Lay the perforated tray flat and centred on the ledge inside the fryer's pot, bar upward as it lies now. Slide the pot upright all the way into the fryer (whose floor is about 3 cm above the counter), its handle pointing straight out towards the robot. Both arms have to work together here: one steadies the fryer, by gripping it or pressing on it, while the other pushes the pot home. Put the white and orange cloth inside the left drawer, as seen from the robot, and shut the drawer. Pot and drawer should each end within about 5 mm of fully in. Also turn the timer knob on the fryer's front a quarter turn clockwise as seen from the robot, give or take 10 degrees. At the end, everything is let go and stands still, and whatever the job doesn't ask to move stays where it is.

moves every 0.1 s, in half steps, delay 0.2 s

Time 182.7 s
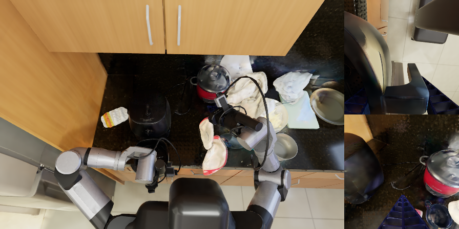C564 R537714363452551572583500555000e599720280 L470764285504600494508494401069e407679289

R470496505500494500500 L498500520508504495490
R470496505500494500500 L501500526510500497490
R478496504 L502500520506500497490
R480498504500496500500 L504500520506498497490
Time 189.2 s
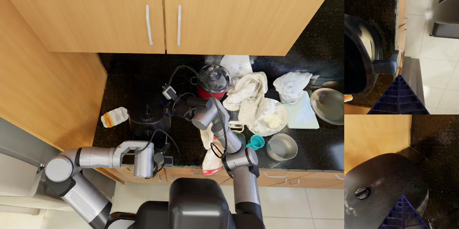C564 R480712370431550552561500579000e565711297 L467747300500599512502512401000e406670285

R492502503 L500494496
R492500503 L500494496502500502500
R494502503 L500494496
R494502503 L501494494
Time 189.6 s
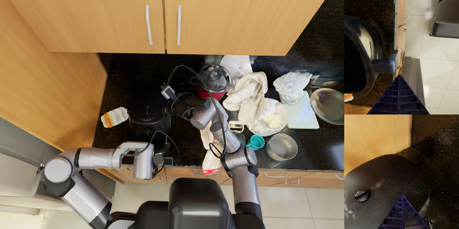C564 R479713371431550552561500579000e564711297 L467746299501599513502513401000e406670285

R494502505 L501494494
R496502502 L500496498
hold
hold
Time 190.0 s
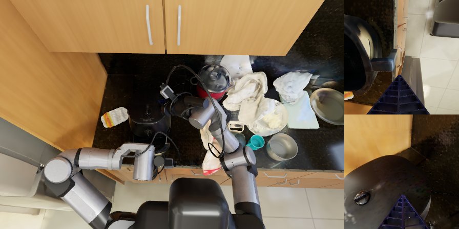C564 R478713372431550552561500579000e562710297 L467745298500599513502513401000e406669285

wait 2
L498522504e503508506
L497570506502498502500e506530520
L498608496e509550529
L498592484496504500500e506544522
L496544484e501522508
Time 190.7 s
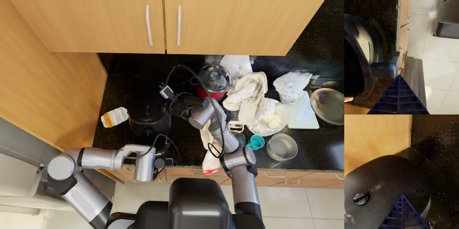C564 R478713372431550553561500579000e562710297 L467754300500599516503516401000e407672286

L497512492
hold
hold
hold
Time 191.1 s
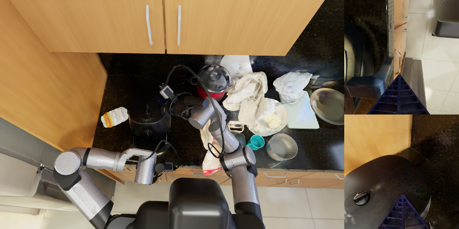C564 R478713372431550553561500579000e562711297 L466762298500599514501514401000e407677289

R500512500
R500524500
R500522500
R500514500 L501498510
R500514500 L502498520
R500514500 L500492524
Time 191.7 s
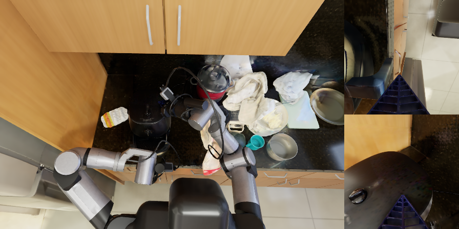C564 R478716372431550553561500579000e563713297 L466762298500599514501514401000e407677289

R502512500 L501484532502496500500
R502512498 L500480540506496499500
R502512498 L500478540508498499500
R500500500500500500500 L500500500500500500500
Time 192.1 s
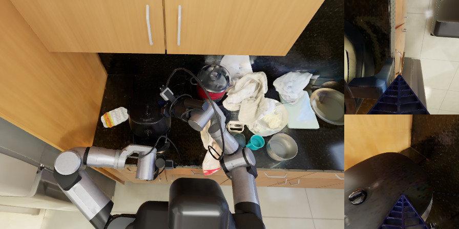C564 R477716372431549553561500579000e563714296 L467761301500599512501512401000e407677289

L500500500500500500500
hold
L500498504
hold
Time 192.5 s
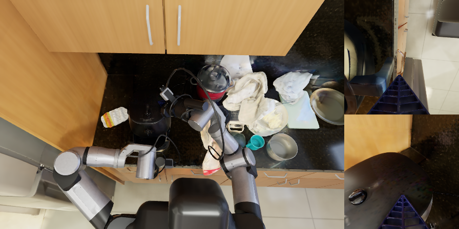C564 R477716372431549553561500579000e563714296 L467761302500599513501513401000e407677289

hold
R502508498
R504516498498498498500
R504514498 L500490500
R504514498 L500484496
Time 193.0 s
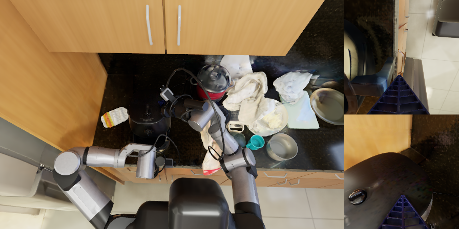C564 R477716372431548553561500579000e563714296 L467761302500599513501513401000e407676289

R504514498 L500482496
R504514498 L499488494502498500500
R504514498 L500492496
R504514498 L500504496
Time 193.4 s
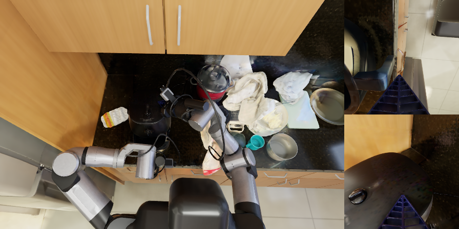C564 R477716372430548553560500580000e563714296 L467758301500599513501513401000e407675288

R504514498e508492501 L500514500
R504514498e510492501 L500520498
R502514498 L498506502
R502514498 L499494508502500500500
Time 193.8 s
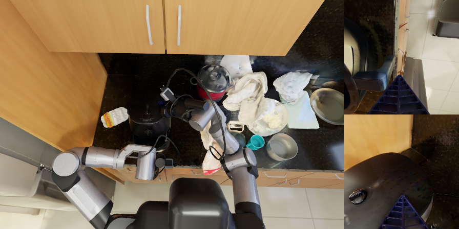C564 R477716372430548553560500580000e564714296 L467759301500599514502514401000e407675288

R504514498 L499490512
R504514498 L499488514
R502514498 L499486514
R502514498 L499486514
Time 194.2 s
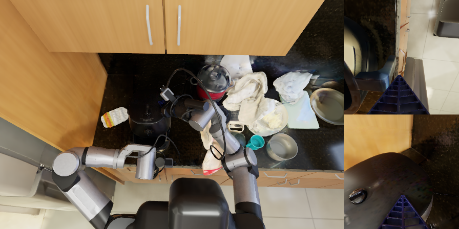C564 R477716372430548553560500580000e564713296 L466758302500599515501515401000e407675288

R504514498 L500488518504500500500
R504514498 L500490522506500499500
R502514498 L500490524506500499500
R502514498 L499492526508498499500
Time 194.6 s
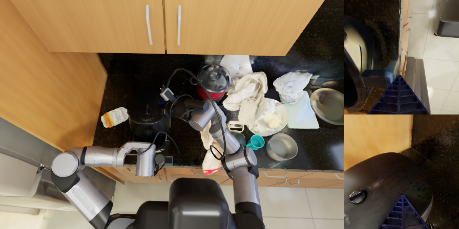C564 R477716372430548553560500580000e564713296 L466756304500599515501515401000e407675288

R500500500500500500500 L500500500500500500500
L500500500500500500500
L501502490
L499502492
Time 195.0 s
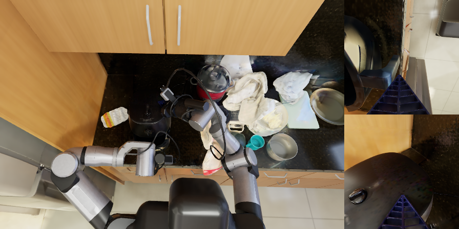C564 R477716372430548553560500580000e564713296 L466756305500599516501516401000e407674288

L500502496
hold
hold
R500504500 L500504498502500500500
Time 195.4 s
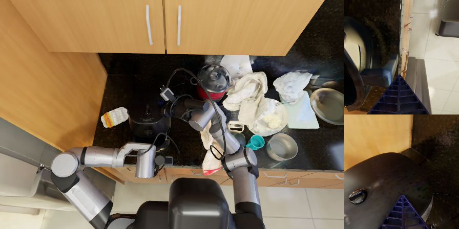C564 R477716372430548553560500580000e564713296 L466756304500599516501516401000e407674288

R500506500 L500510496506500499500
R500506500 L499514494
R502506500 L499514494504500500500
R502506500 L500502502
R502506500 L500494504502502502500
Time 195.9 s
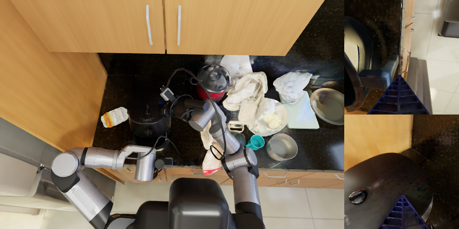C564 R477716372430548553560500580000e565713296 L466758304500598520501520402000e407675288

R502506500 L499488512
R502506500 L501486514
R500506500 L500488516504498500500
R500506500 L500490518
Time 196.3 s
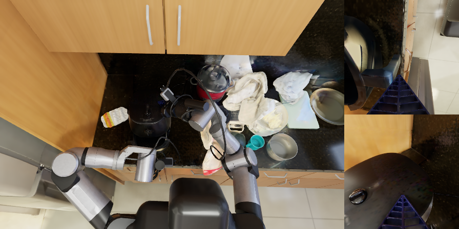C564 R477716372430548553560500580000e565713296 L466757305499598521500521402000e407675288

R502506500 L500492522
R502506500 L500494524504500500500
R502506500 L501494526506500499500
R502506500 L499496526
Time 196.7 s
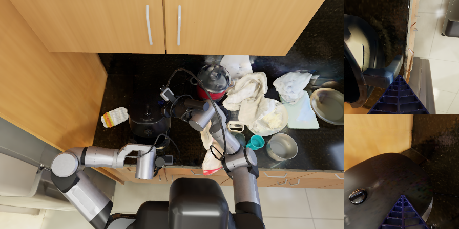C564 R477716372430548553560500580000e565713296 L466755308499597522500522403000e407674288

R502506500 L500498518
R502506500 L500498518504498500500
R502506500 L500498520506498499500
R500506500 L499498526506498499500
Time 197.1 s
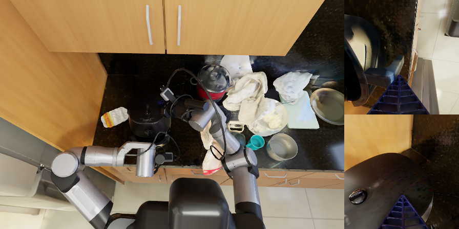C564 R477716372430548553560500580000e565713296 L466755311500597524500524403000e407674288

R500506500 L498502522504500500500
R502506500 L498502524506500499500
R502506500 L500502522
R502506500 L500502516
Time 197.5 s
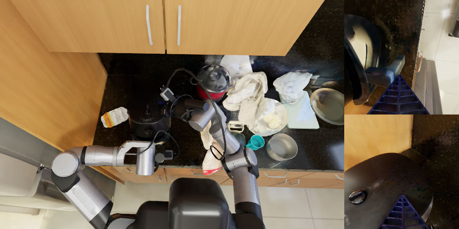C564 R477716372430548553560500580000e565713296 L466755315500596527500527404000e407675288

R502506500 L499502514504498500500
R502506500 L500502516
R502506500 L499502514
R502506500 L500500516504500500500
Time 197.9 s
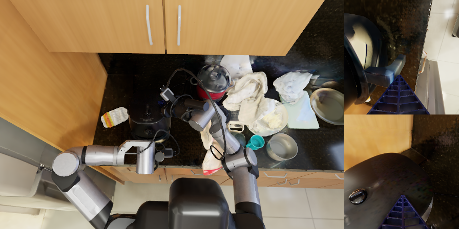C564 R477716372430548553560500580000e565713296 L466755318500596529501529404000e407675288

R502506500 L500500516
R502506500 L499502514
R500506500 L499502514504500500500
R500506500 L501500510
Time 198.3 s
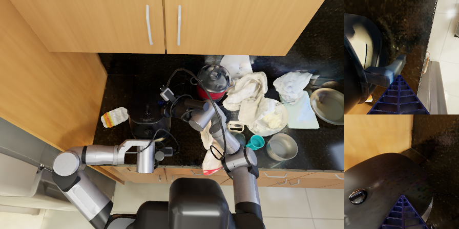C564 R477716372430548553560500580000e565713296 L466755320500595531501531405000e407675288

R502506500e508494501 L501500508
R502506500e508494501 L501500508
R502506498 L501500510
R502506498 L499502512
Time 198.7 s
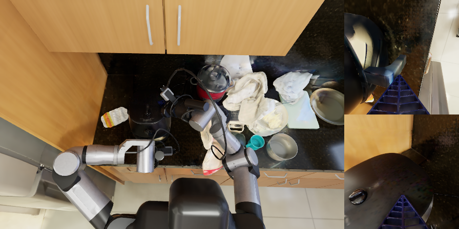C564 R477716372430547553560500580000e565713296 L466756321500595532501532405000e407676288

R502506500 L499502512
R502506500 L499500510
R502506500 L501500510
R502506500 L501500510
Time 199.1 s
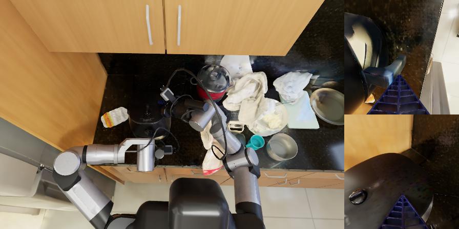C564 R477716372430547553560500580000e566713297 L466756323500595532500532405000e407676288

R502506500 L499502510
R502506500 L499502510
R502506500 L499500512
R502506500 L499500510
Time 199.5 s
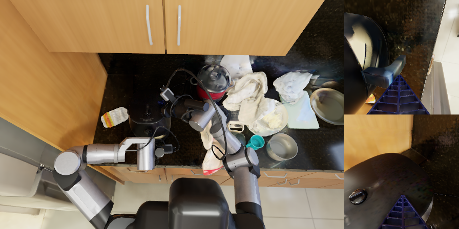C564 R477716372430547553560500580000e566713297 L466756324500595532500532405000e407676289

R502506500 L501500508
R502506500 L501500506
R502506500 L501500506
R502506500 L501498506
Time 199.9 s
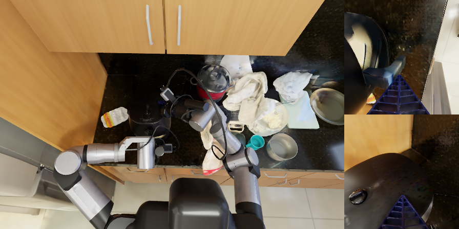C564 R477716372430547553560500580000e566713297 L466756324500595532500532405000e408676289

R502506500 L501498506
R502506500 L501500506
R502506500 L501500506
R502506500 L501498506
R502506500 L501498508
R502506500 L499498512
R502506500 L499498514
R502506500 L501498514
R502506500 L502498516
R502506500 L500500500500500500500
R502506500
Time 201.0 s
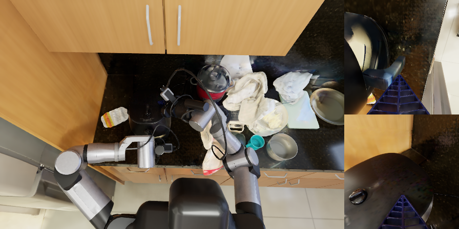C564 R477716372430547553560500580000e566713297 L466756325500595531500531405000e408676289

R502506500
R502506500
R502494500 L501498490
R502484500 L500496478
R502474500 L501496470
R502466502 L501496470
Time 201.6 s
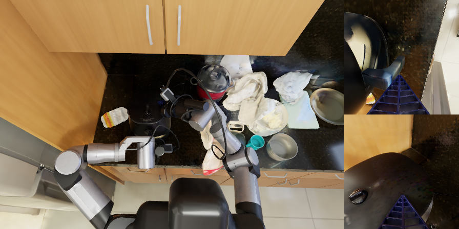C564 R477716372430549553560500580000e565712297 L466756324500595531501531405000e408676289

R502466502 L501496472
R516446496500500502540 L501472468498502500527
R529424489500500502540 L500448462498502500527
R523436494504502502540 L502460480502500500519
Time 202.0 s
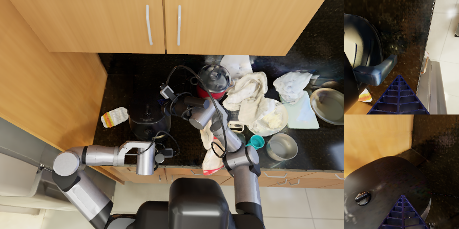C564 R478711371430549552560500580005e565708298 L466755317500595531500531405004e407675288

R510466495504500502530 L502488496
R504482498502500500516
R506480499500500500506
R504480500
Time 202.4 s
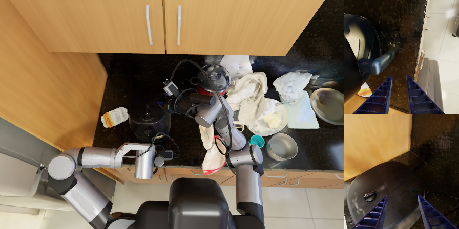C564 R482703370430549553560500580057e567704298 L466749314500595531501531405027e406672286

R506484501
R504484500
R504484500
R504484500
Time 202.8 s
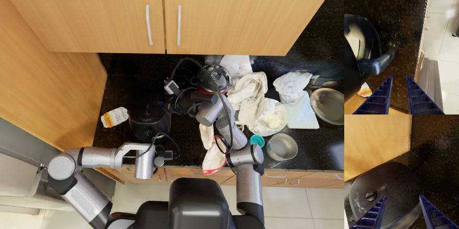C564 R483701369431550552560500580060e567702298 L466749314500595531500531405027e406672286

R504486500
R504486500
R504486498
R504486498
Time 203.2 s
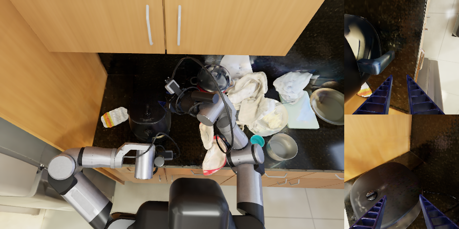C564 R484700369431550552560500580060e568701298 L466749314500595531500531405027e406672286

R502484498
R502484500
R502484500
R504486500
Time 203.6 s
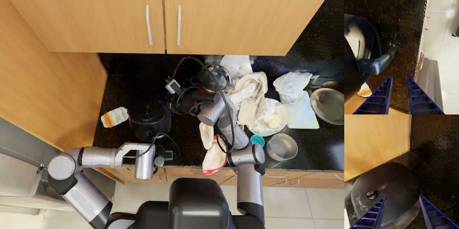C564 R484698369431550552560500580060e568701298 L466749314500595531500531405027e406672286

R504486500
R502488500
R500490500
R500492500
